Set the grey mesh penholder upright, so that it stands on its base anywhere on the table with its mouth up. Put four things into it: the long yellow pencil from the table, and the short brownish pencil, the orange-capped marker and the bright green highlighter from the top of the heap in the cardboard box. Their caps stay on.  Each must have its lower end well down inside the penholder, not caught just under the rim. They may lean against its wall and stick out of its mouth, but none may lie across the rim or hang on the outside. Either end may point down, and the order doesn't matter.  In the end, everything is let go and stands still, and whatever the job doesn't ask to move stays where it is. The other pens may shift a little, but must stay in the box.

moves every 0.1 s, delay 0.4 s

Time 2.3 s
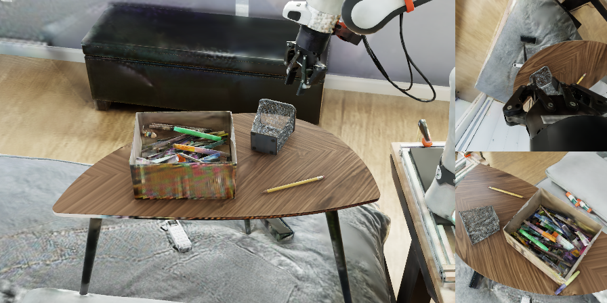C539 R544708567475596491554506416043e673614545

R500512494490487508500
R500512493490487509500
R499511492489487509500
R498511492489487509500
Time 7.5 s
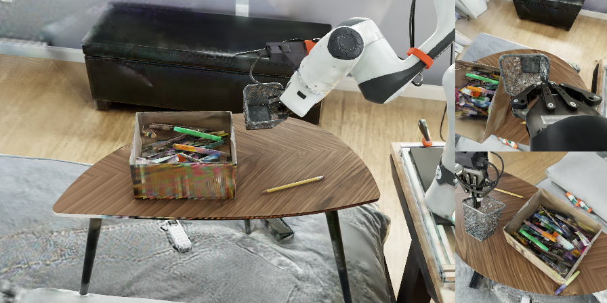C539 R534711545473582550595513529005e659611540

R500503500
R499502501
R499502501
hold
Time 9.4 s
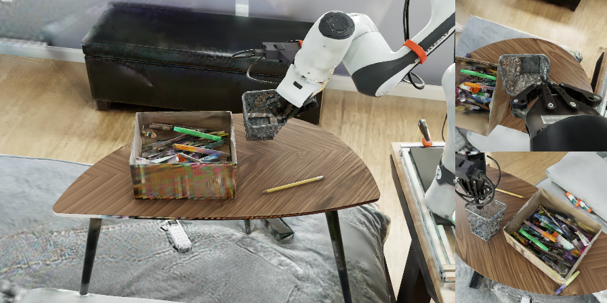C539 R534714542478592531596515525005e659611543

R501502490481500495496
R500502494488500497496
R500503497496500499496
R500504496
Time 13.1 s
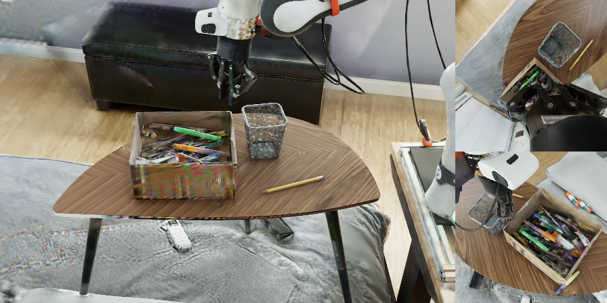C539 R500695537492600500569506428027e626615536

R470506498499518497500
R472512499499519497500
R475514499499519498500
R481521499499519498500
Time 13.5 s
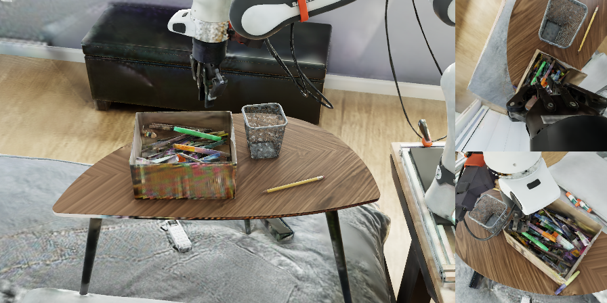C539 R488696536494600501546503411027e612621533

R486523498499517498500
R493516499500511498500
R496511500500507499500
R500511500499506499500
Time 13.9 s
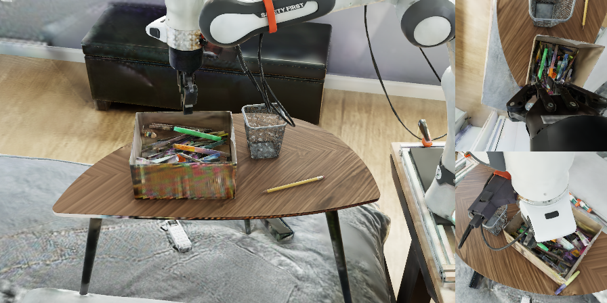C539 R477702535498600501520501402027e599630530

R501515500499505499500
R498514500500504500500
R499509499500504500500
R500505499
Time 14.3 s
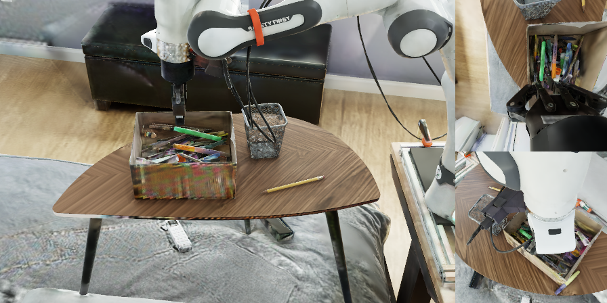C539 R474709535500600501504501400027e594634529

R500505499
R500507499
R500508499
R500507500
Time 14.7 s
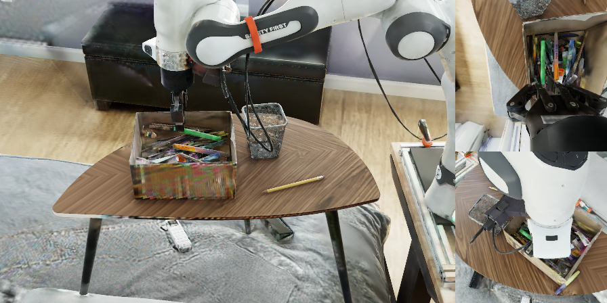C539 R474713535500600501498501400027e593635529

R500505500
R500503499
hold
hold
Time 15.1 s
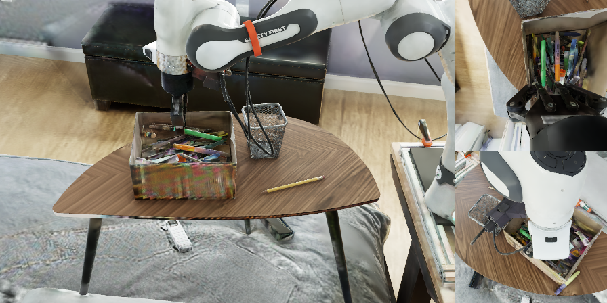C539 R474716535500600501497501400027e593635529

hold
hold
hold
R500500500500500500473
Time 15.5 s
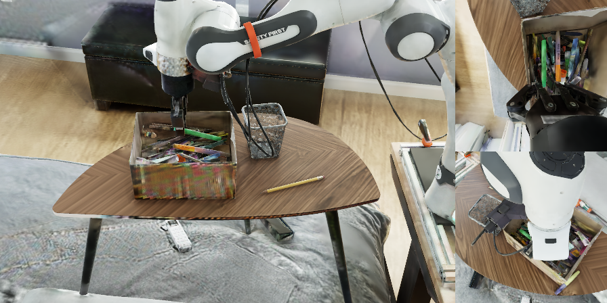C539 R474717535500600501497501400027e593635529

R500501499500500500473
R500501499500500500476
R500500500500500500486
R500500501500500500488
R500500500500500500488
R496489500500500502488
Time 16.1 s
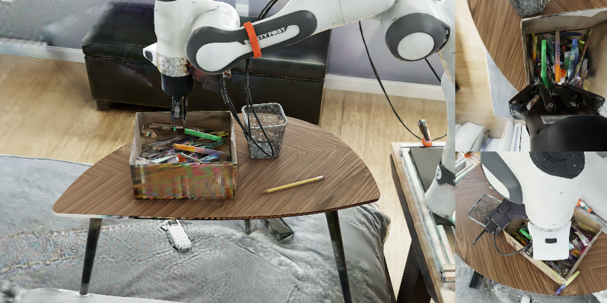C539 R474717535500600500498500400013e593635529

R493477501500499504490
R494463501499498510490
R498458502499497515490
R509460503499496518490
R519464503499496517490
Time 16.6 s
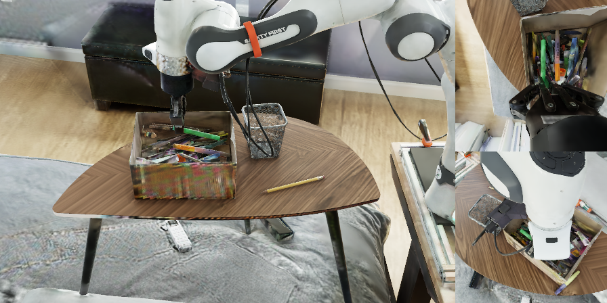C539 R472715535498600500498500400012e594634529

R528471505499496517490
R533475507499496518490
R536483506499497517490
R536487505499497516490
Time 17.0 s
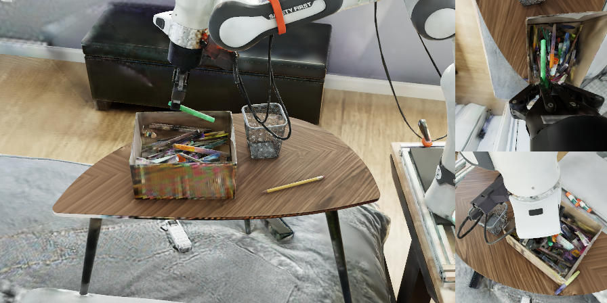C539 R472697536477597498502499400012e607624532

R525493504499498511490
R526495503499498511490
R528494505499497513490
R528495504499497511490
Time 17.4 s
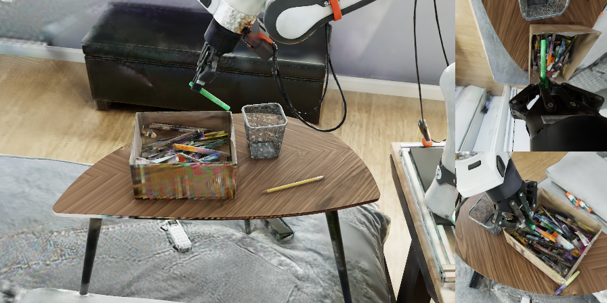C539 R484687538454589495508498400012e631613538

R530497505499498510490
R523496503500498511490
R526498503499498512490
R519500502499498506490
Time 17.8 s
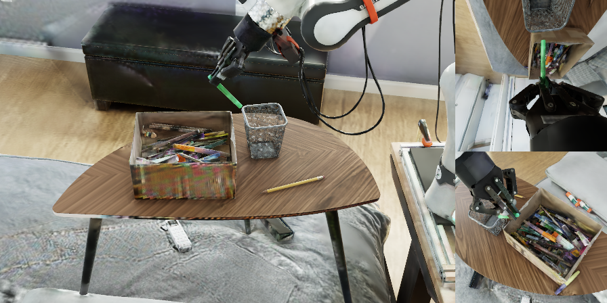C539 R495684540440579491512498401012e648611544

R511498501499498504490
R508498501500499504490
R513500501499499506490
R514500501499499505490
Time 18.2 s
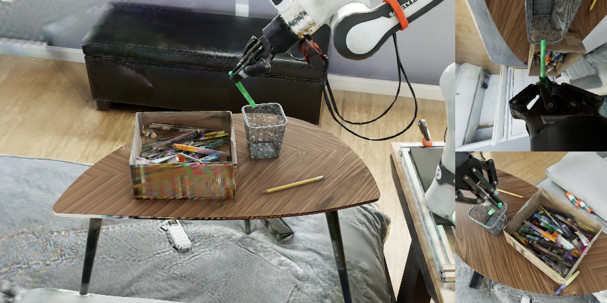C539 R505683542429570489514499401012e661612549

R509499501499499503490
R507499500500499503490
R507499500500499503490
R508500500499499503490
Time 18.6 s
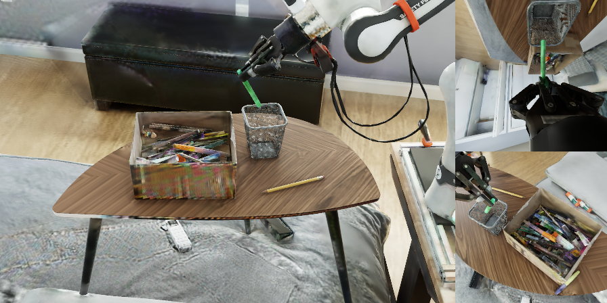C539 R509682543425565488516500401012e667614552

R507499500499499502490
R503499500
hold
hold
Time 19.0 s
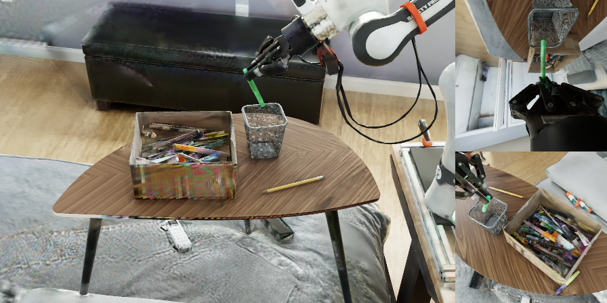C539 R512682543422561487517500401012e670615554

hold
R502515500
R503530500
R504537500
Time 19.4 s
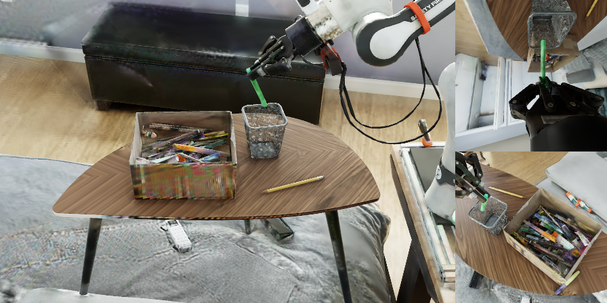C539 R514682543421560486517500401012e672616555

R503533500
R503528501
R503526501
R502520500
R501516500
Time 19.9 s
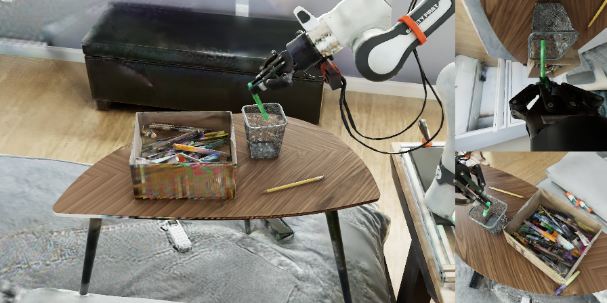C539 R515693543422560486517500401012e667615558

R501513501
R501511500
R501509500
R501505500
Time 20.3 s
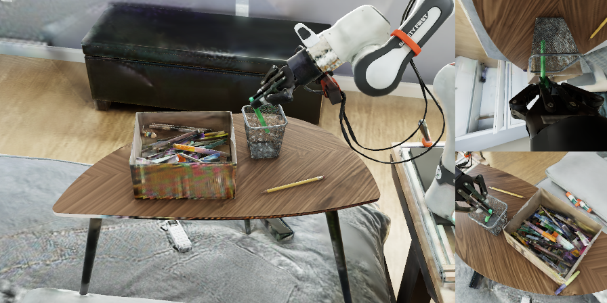C539 R516703544421560486517500401012e661615562

R501505500
R500506500
R500507500
R500506499
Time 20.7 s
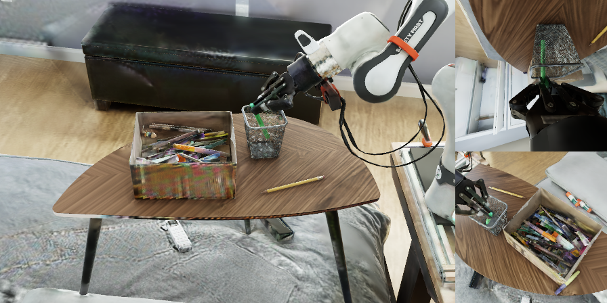C539 R517707544421560486517500402012e657615564

R501505500
R501503500
hold
hold
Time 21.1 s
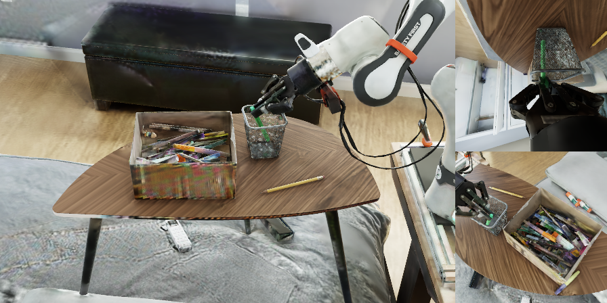C539 R517709544421560486517500402012e656616564

hold
R500500499500500500515
R500499499500500500515
R500498500500500500515
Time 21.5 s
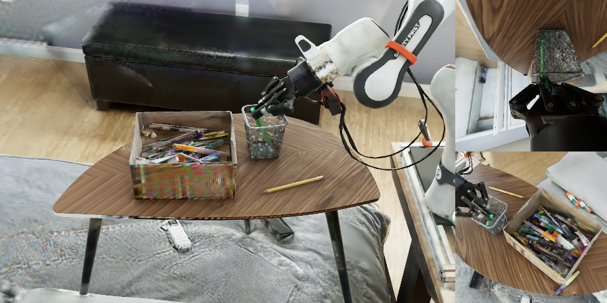C539 R517710544421560486517500402012e655616565

R501497501500500500507
R504485501500500498500
R507472500500501495500
R495473495501502488500
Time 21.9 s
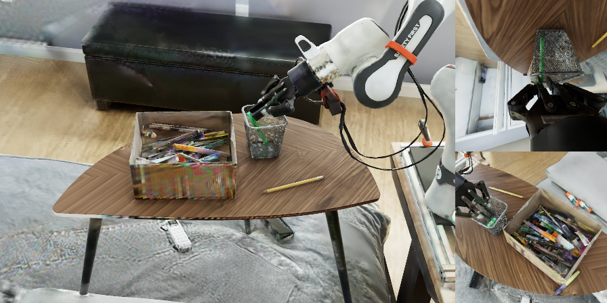C539 R517710544421560486517500402024e656616564

R481484489502503483500
R467498482502503480500
R466505485502504481500
R482504494501502489500
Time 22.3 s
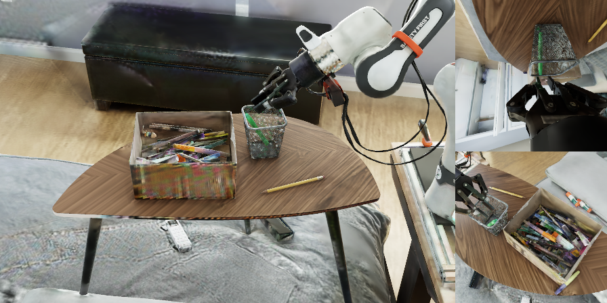C539 R518703544424564487517499401027e661615559

R482504493502502489500
R480509489501502485500
R478506491501502488500
R475506492501502489500
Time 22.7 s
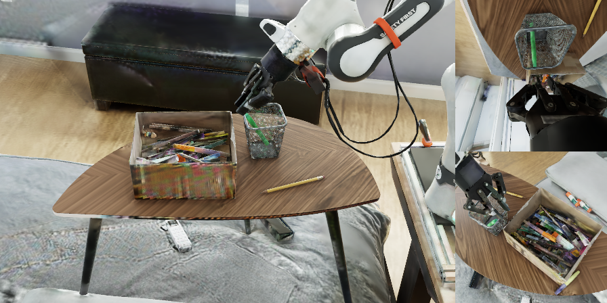C539 R507702537442581491512498401027e652611544

R482511491501503486500
R482505490501502488500
R476507490502502488500
R480511492501502485500
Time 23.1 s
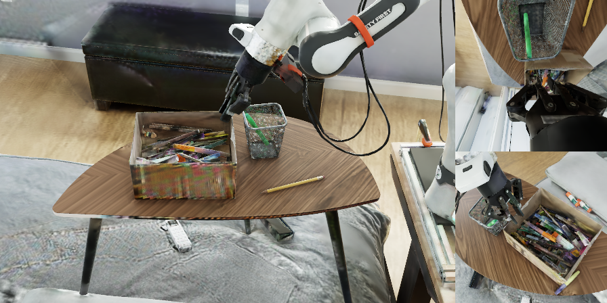C539 R499705534456589494509498400027e639612539

R482507491501501489500
R477508491501502489500
R486510492501502488500
R482507491501502488500
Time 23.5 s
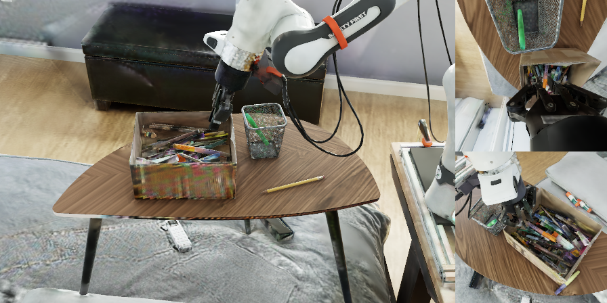C539 R492709530472596497505498400027e626615536

R483510493500501492500
R494510496500501494500
R495509497500501495500
R494509496500501495500
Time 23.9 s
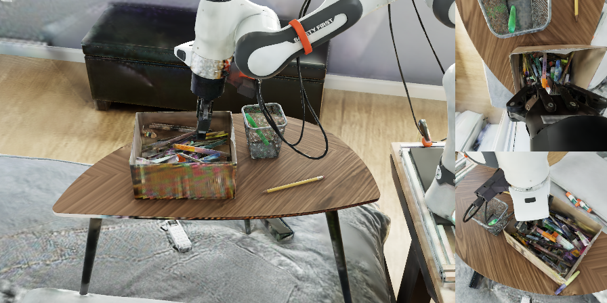C539 R484714526489599499503500400027e611622532

R495507497500500496500
R497502498
R500502499
R501504500
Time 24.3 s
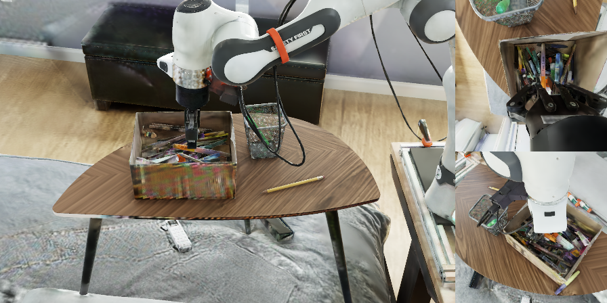C539 R481718525497600501501501400027e601628530

R501506500
R500506500
R500504499
hold
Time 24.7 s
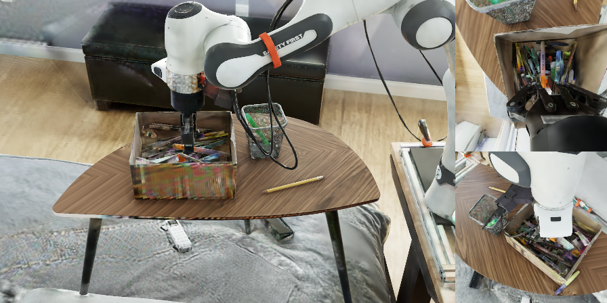C539 R480720524500600501501501400027e598631529

hold
hold
hold
R501500500499500500473
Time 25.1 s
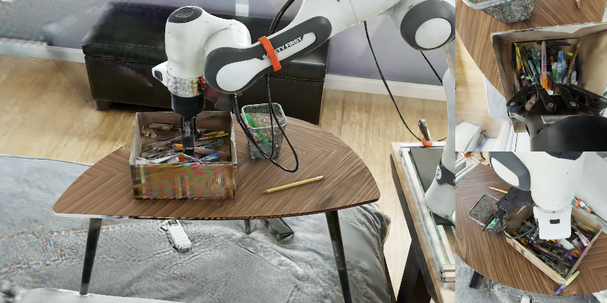C539 R480723524500600501501501400027e598631529

R501500500499500500473
R501500500500500500476
R501500500500500500486
R501500500500500500488
R501500501500500500488
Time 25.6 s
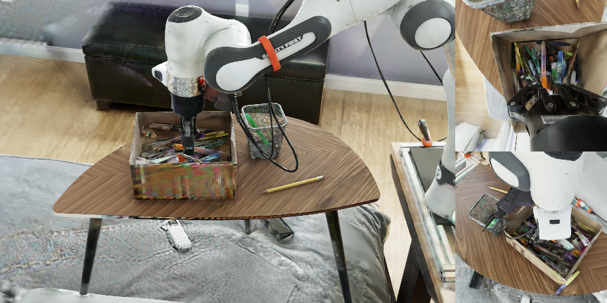C539 R480723524500600500501500400020e598631529

R496488501500500502488
R492476500500499504490
R491461501499498510490
R493457502499497515490
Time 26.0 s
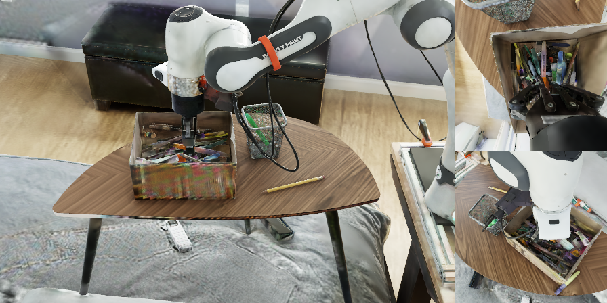C539 R480723524500600500501500400013e598630530

R499457504499497518490
R505459505499497518490
R513462508498497518490
R521464511498497518490
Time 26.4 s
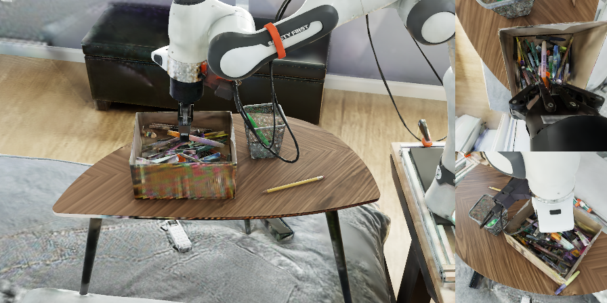C539 R476711524489599499503499400013e603627531

R529474512498497516490
R531482510499497515490
R524491508499498511490
R525493509499498511490
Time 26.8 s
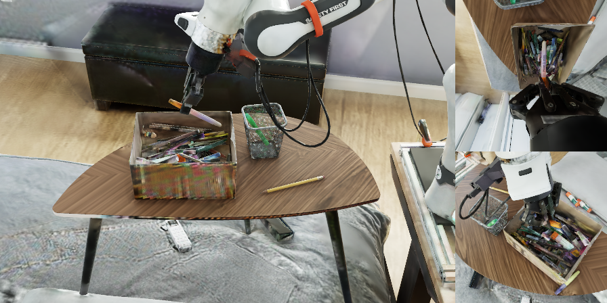C539 R478693527464593496507498400013e620617534

R528493510499498513490
R529495510499498512490
R532499509498498512490
R525498508498498511490
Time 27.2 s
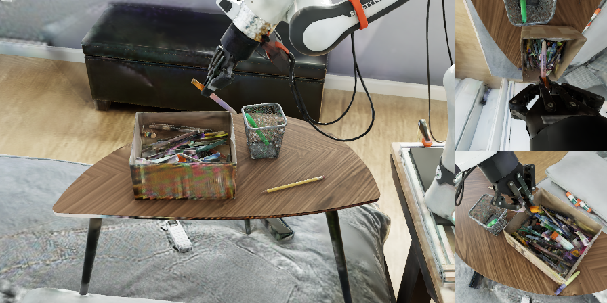C539 R489685531446584493511499401013e641612539

R526500508499498511490
R517501504499499506490
R511499503499499505490
R509500504499499505490
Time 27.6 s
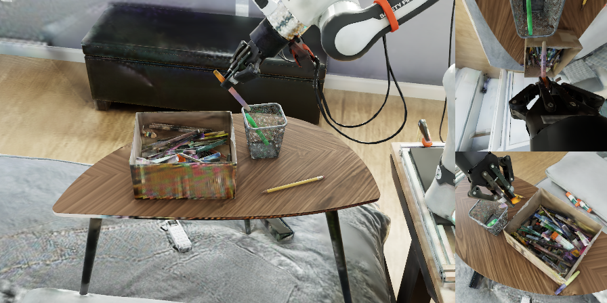C539 R500683535433573490514499401013e655611543

R513501504499499506490
R513501503500498505490
R508499502500499503490
R506500503499499503490
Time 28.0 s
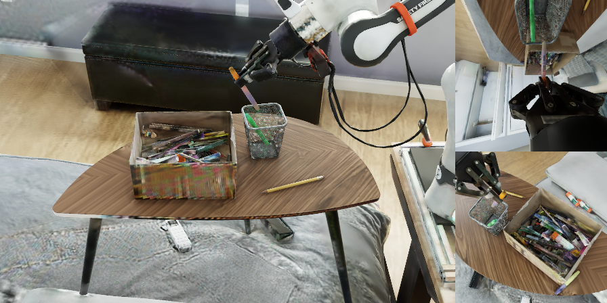C539 R507683537426566488515499401013e664612547

R506500502
R507501502499499503490
R507500502500500503490
R504500501
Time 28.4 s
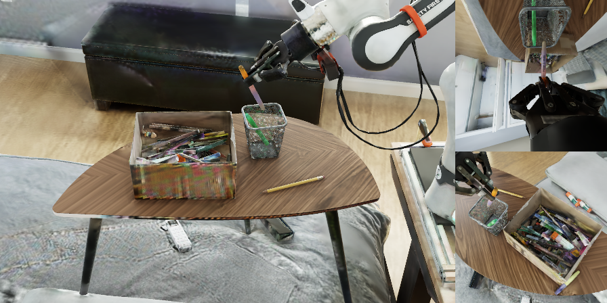C539 R512683539422562487517500401013e669614551

hold
hold
hold
hold
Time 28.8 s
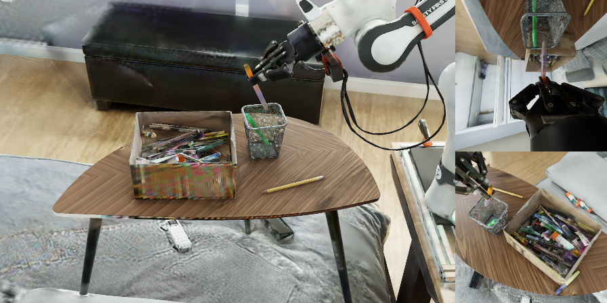C539 R514683539420558486517500401013e671615553

hold
R501515501
R503530501
R504534501
R503530500
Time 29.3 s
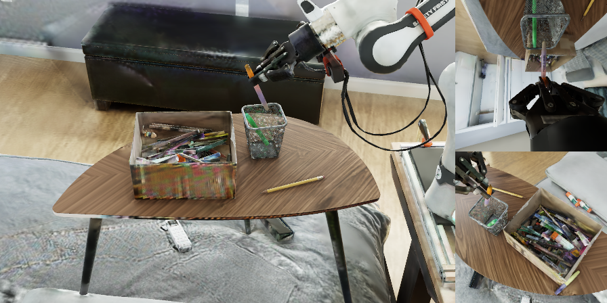C539 R515683539420558486517500401013e671615554

R503526501
R503526501
R502519500
R501514500
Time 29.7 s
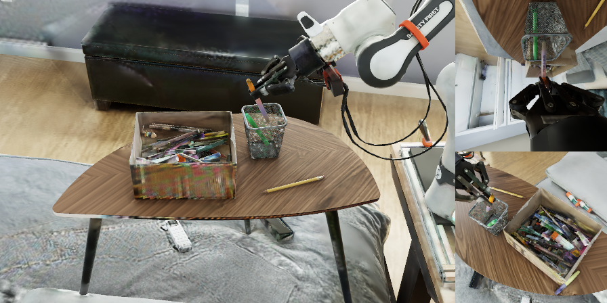C539 R516693540420559486517500401013e666615557

R501512500
R501512500
R501509500
R500505500
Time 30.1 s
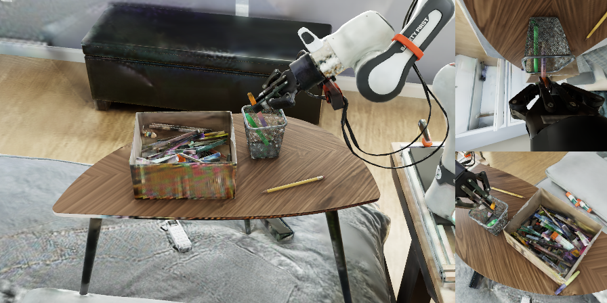C539 R517703540420559486517500401013e659615561

R501504499
R501506499
R501507499
R501506500
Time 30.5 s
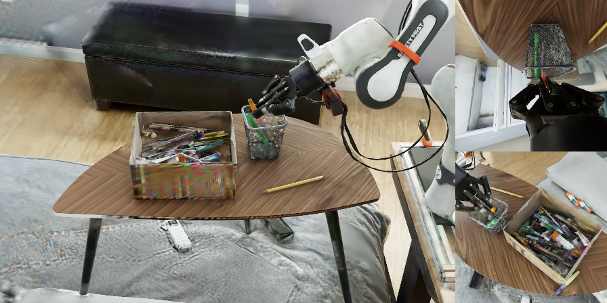C539 R517707540420558486517500401013e656615563

R500505500
R501503500
hold
hold
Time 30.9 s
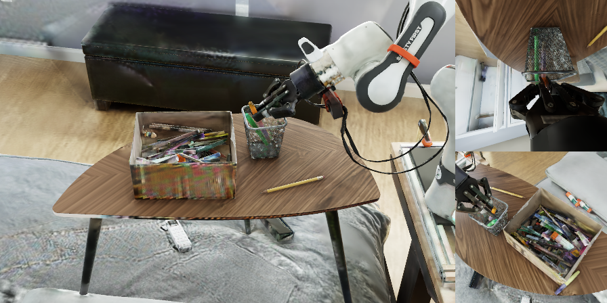C539 R518709540420558486517500401013e654615564

hold
R500499499500500500515
R500499499500500500515
R501498500500500500515
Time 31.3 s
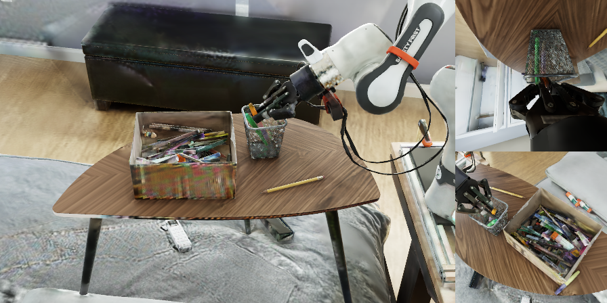C539 R518710540420558486517500401013e653615564

R501498501500500500506
R505485500499500498500
R508472500499501496500
R501465496499504489500
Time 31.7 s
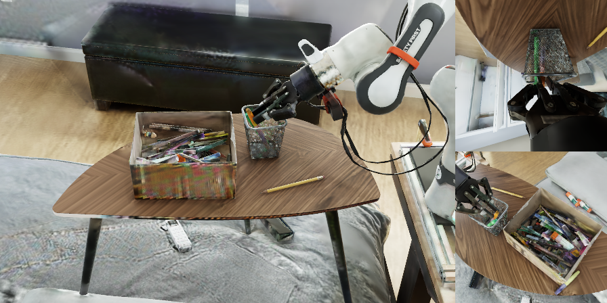C539 R518710540420558486517500401025e654615563

R492471490500507484500
R478484480500509481500e491489430
R471492477500509480500e473491442
R480499486500506487500
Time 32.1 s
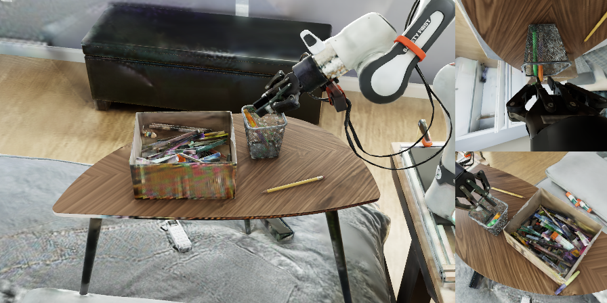C539 R519702540422561487516498401028e661615558

R479501488499505489494
R480507487499506487494
R480503486500504489500
R476503488500505490500
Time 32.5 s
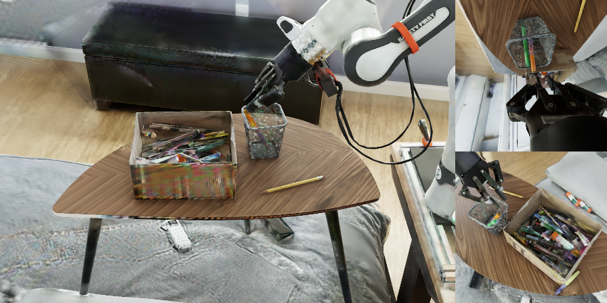C539 R512697533437577493505496400028e661612538

R481509488499507487500
R482505486500504490500
R477504487499504490500
R481510489500507487500
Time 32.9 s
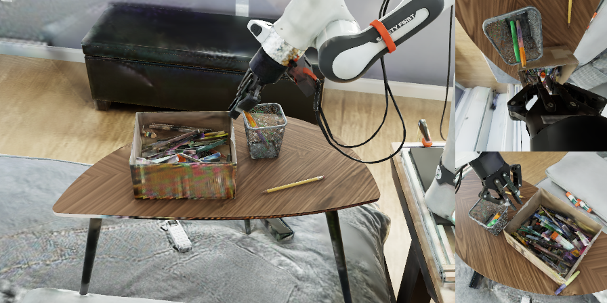C539 R504699529449586496497494400021e649611533

R482506486500504489500
R477507487499504489500
R481510488499506487500
R483506486500504490500
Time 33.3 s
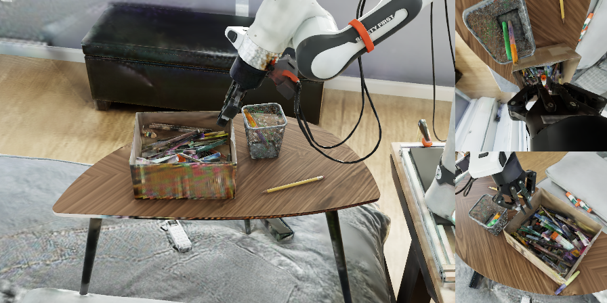C539 R497703524463593499488494401021e636612534

R478508488500504490500
R486509491499505489500
R483508486499504489500
R484510490499503492500
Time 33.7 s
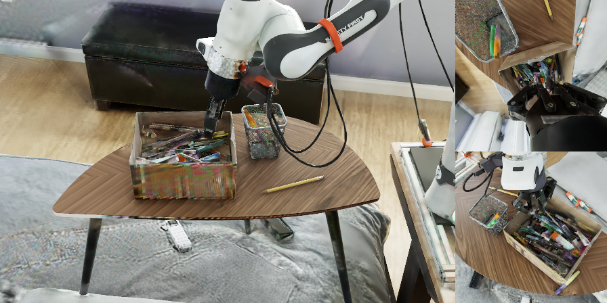C539 R489707518479598500480496402021e620617535

R493509495500503494500
R494508495500502495500
R494508495500501496500
R496506496500501497500
